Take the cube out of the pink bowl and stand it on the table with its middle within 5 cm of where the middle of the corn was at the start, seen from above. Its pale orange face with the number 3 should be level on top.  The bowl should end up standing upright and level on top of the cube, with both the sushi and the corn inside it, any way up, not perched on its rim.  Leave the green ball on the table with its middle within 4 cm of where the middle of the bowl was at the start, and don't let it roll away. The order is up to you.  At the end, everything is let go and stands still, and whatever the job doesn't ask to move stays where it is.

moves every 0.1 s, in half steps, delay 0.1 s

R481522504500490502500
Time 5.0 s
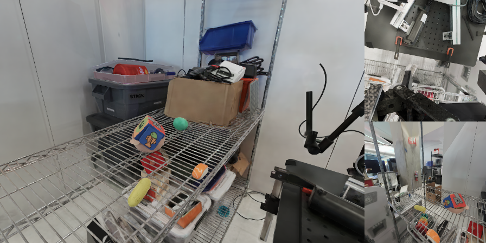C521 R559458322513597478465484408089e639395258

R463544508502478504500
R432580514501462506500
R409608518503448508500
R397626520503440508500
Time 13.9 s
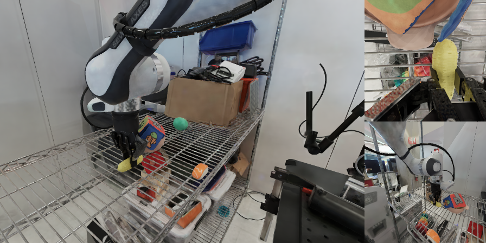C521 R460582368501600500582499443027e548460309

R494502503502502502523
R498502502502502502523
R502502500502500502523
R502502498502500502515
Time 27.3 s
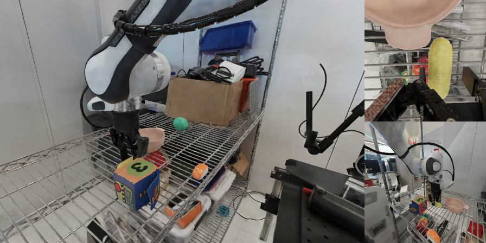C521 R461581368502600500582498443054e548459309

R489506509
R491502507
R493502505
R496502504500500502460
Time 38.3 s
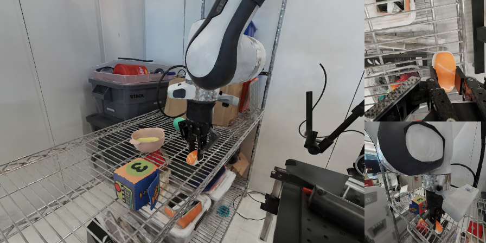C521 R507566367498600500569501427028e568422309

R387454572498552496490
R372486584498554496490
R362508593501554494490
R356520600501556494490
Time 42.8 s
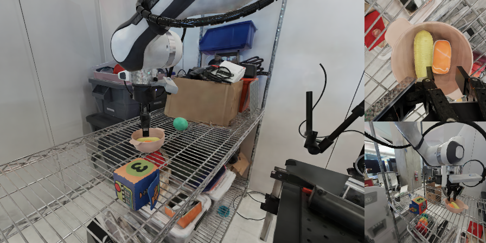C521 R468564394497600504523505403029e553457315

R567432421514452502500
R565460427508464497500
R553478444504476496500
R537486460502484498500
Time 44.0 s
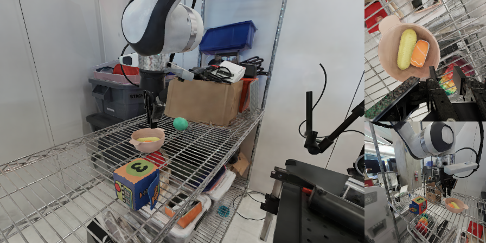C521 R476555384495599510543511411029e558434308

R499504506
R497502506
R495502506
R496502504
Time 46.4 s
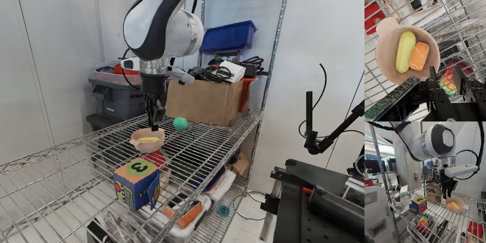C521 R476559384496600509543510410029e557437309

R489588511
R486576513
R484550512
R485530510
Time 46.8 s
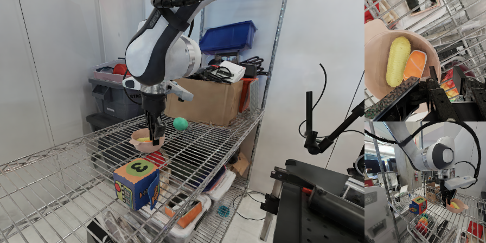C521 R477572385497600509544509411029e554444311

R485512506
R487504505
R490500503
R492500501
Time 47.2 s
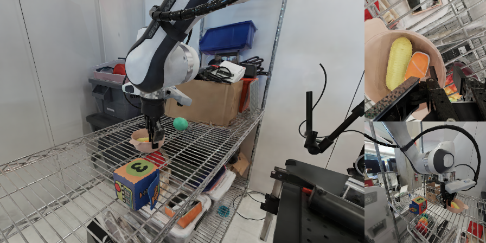C521 R476574386497600509544509411029e554448312

R494500499500502504471
R494500499500502504471
R496500498500502502474
R498500498500502502484
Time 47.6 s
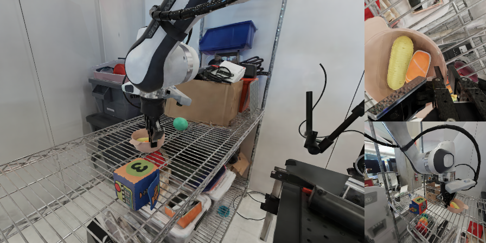C521 R475574386496600509544510411006e554448313

R500500496500502502494
R500500496
R502490496
R504482496
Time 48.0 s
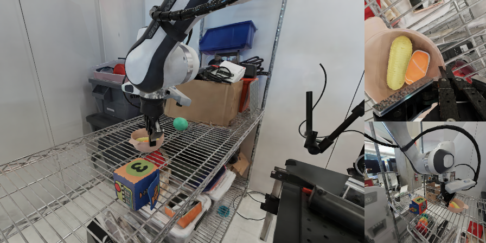C521 R475574386496599509543510411004e554448313

R505456494
R505430494
R508396485500486500497
R515374472498472498497
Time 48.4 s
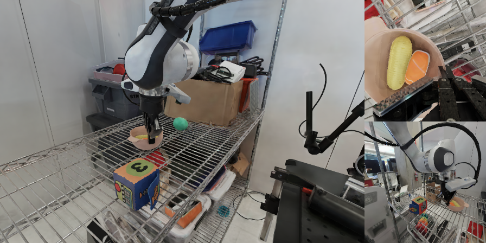C521 R473569387493599511544513411004e555444312

R530370449496454496497
R542376430497444494497
R555406404497438492497
R564434381497436492497
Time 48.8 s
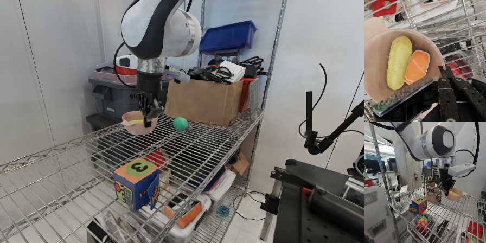C521 R472555384490599510560514421004e558435310

R570462361497434492497
R571478353499432494497
R575484354500432496497
R577484356502434496497
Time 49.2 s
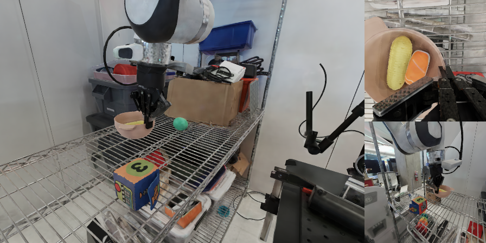C521 R475550367490599505581511443004e564424305

R577480358502434498497
R576478362502434498497
R570478383502444498497
R565478407504454498497
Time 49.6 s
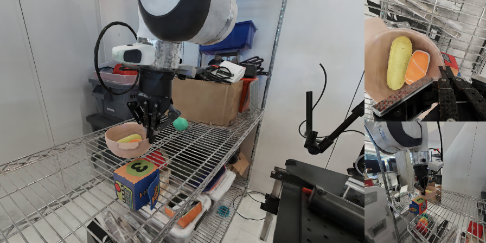C521 R481551347489599501595511471004e570416301

R555480444504470498497
R546482471504480498497
R538484488504488498497
R533486496502492498497
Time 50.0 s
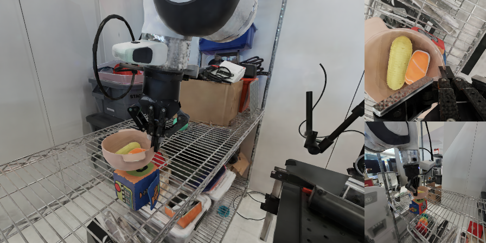C521 R484550338489599500598511484004e573411298

R529486495502494498497
R525486495502494498497
R521486494
R515490496
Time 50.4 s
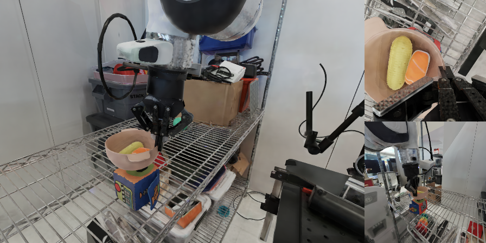C521 R487549338489599501599511487004e574410297

R508494497
R504498498
hold
R498504502
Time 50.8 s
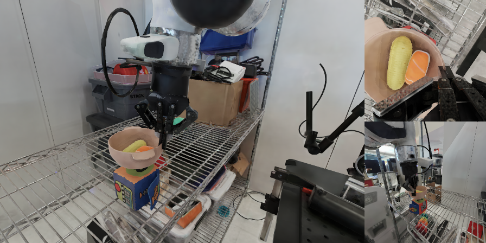C521 R489548337490599501599510488004e576409296

R496504504
R496504504
R496504502
R496504502
R496504502
R496504502
R496504502
R490514503500500498497
R481526506
R481534506
R479538506502502498497
R483532504
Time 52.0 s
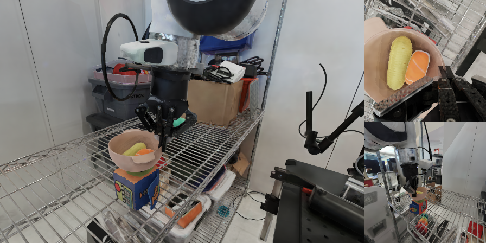C521 R488550338490599501599510489004e575410297

R485524504
R487514505
R489506505
R491502505502504498527
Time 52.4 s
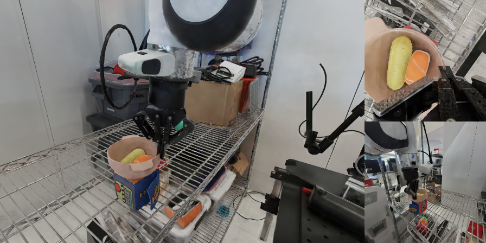C521 R487554337490600501599510489004e573412298

R496502504502504498527
R498502502502504498525
R500502500502506498515
R502486500502506498506
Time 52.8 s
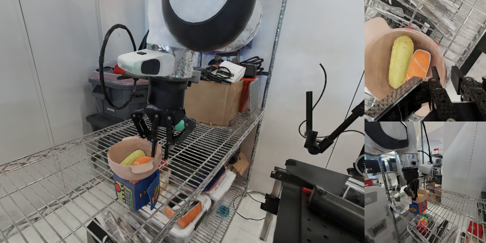C521 R487554337490599501599510489028e573412298

R504468500
R508442503
R511420505502506498500
R522436553502520500540
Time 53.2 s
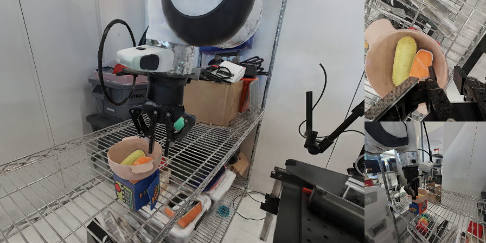C521 R486551338489599502599511489031e574411298

R533460598502534504540
R542492642501546508540
R541514666499554510540
R530526673500556514536
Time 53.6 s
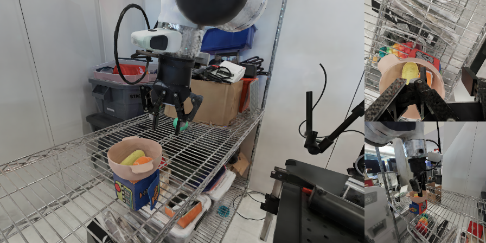C521 R490544353487599506596515476057e577409299

R518534673500558516527
R510540672500556516518
R506540674500556516509
R506540678500556516500
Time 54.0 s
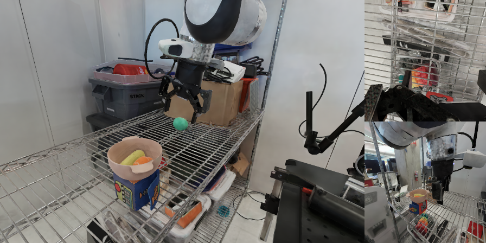C521 R497547379482598513585522453089e577415308

R505538682500558518500
R503538684502558518500
R503538686502556518500
R503540686502556518500
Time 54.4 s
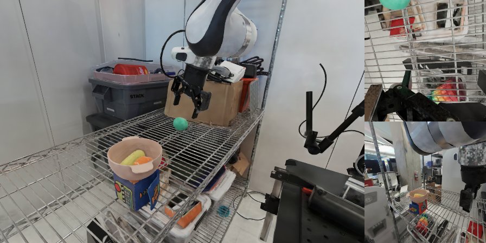C521 R501551405479596519568529432089e576424318

R501540685502556518500
R498536661502548516500
R493534634501540512500
R484526585499526508500
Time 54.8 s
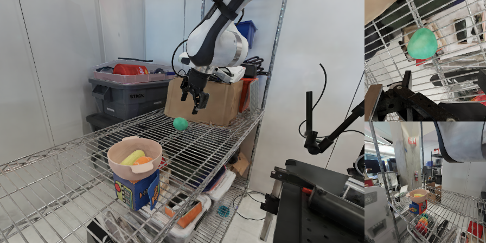C521 R505555430477593528546536419089e575437327

R479516546497516506500
R478508518496510504500
R481504506496506502500
R486502500494506501500
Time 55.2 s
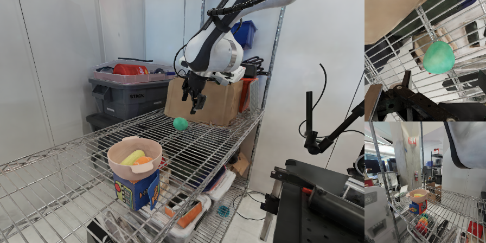C521 R505557438476592531540538416089e574444331

R488504499494504501500
R490504499
R494504499
R498504500
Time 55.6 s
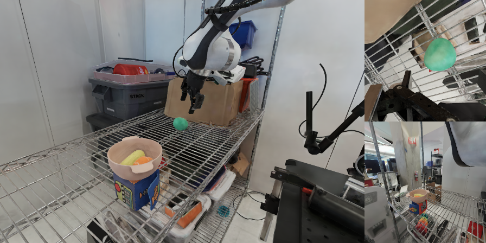C521 R503557438476593529538536415089e573445331

hold
hold
hold
hold
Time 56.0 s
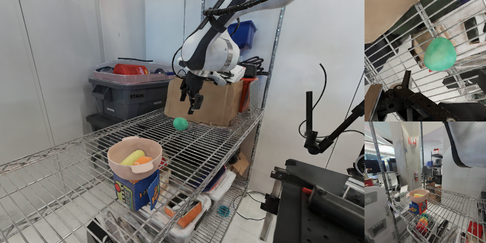C521 R503558439476593529538536415089e572446331

hold
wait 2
R494516501505504493500
R487536505512506487500
R477564511516508480500
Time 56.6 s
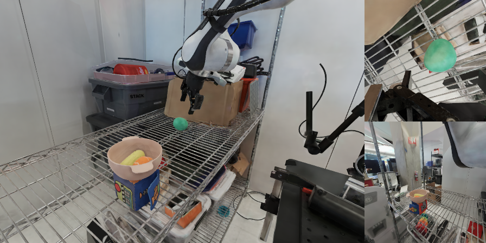C521 R503558439478593529537536414089e571447330

R468586518521508476500
R470590531518504480500
R477588540516500488500
R489570543511500493500
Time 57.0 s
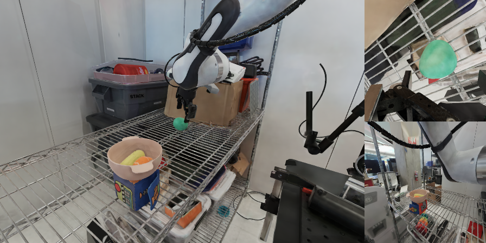C521 R499569438488593536537538415089e564456327

R499554546507500495500
R501536540504500496500
R500524532
R501514526
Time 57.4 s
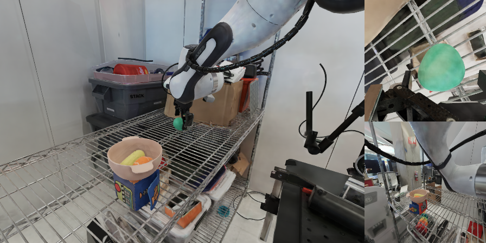C521 R498577442489592538537539416089e562468329

R502508518
R504506515
R507504513
R509504511502500498460
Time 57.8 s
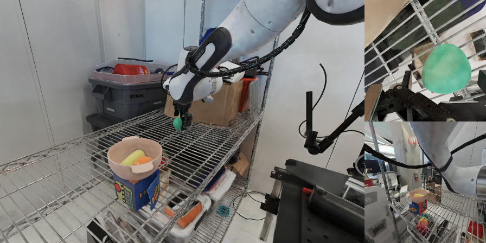C521 R497578443489592538537539416089e563471329

R511504509502500498460
R509504507502500498460
R506502503502500500460
R500500500502498500460
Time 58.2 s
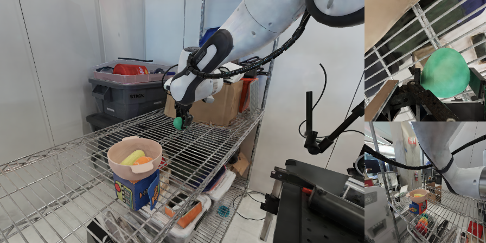C521 R499578445491592539538539416056e563471330

R496500496500498502460
R497484492500498502460
R500468486500498502460
R479458455500492502460
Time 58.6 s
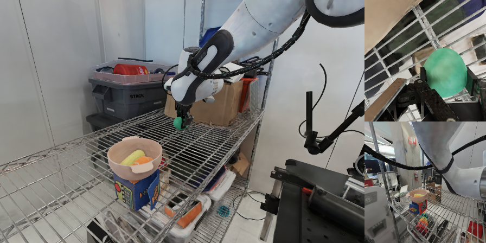C521 R499578445491591539538540417052e563471330

R463452423500486502490
R439460380498478500490
R425470350496470500490
R420478334496466498490
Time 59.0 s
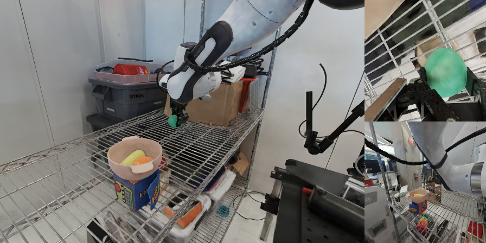C521 R491574438487591540542542420052e561465327

R425482330496464498490
R431482333496464498490
R434480335498464498490
R450478361498470496490
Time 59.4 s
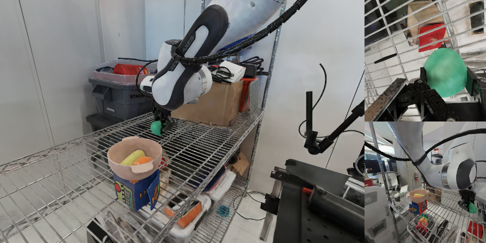C521 R475574417480591537555541427052e556458320

R465480383498476496490
R491480424498484496490
R509482455500490498490
R521482476500492498490
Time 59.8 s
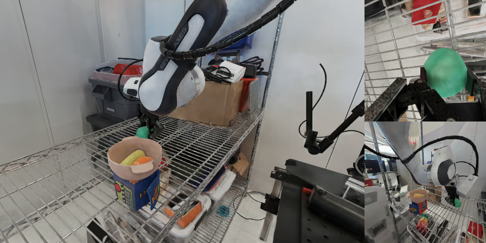C521 R466573402477591534562540433052e553454314

R522484482500494498490
R520484484
R518484484
R520488482
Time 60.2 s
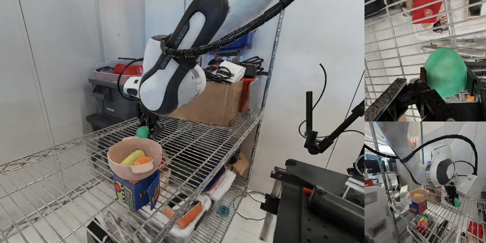C521 R466571402476591535563541435052e553451314

R520500480
R520510482
R514516485
R507514493
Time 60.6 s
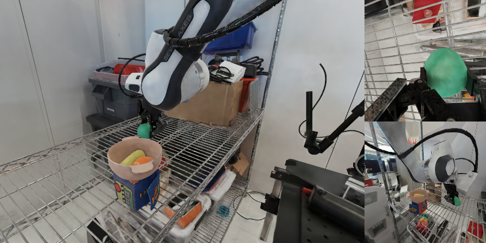C521 R469569400477591534564540435052e554448313

R500510498
R496504502
R494500503
R495500506
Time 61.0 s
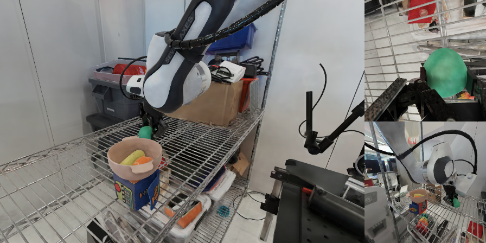C521 R470571399477592533565540435052e554448313

R495500506
R495500506
R495500506
R495500506
R495500506
R497502506
R498504504
R500506504
R500506502
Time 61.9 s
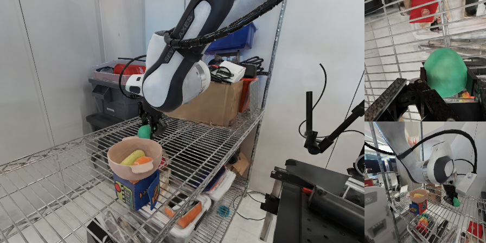C521 R469570399477591533565540435052e554448313

R500506502
R500506502
R500504502
hold
hold
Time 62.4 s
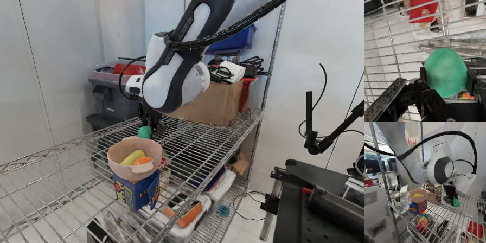C521 R469571399477591534565540435052e553449313

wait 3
R500512498
R500522496
R498532496
R498534498
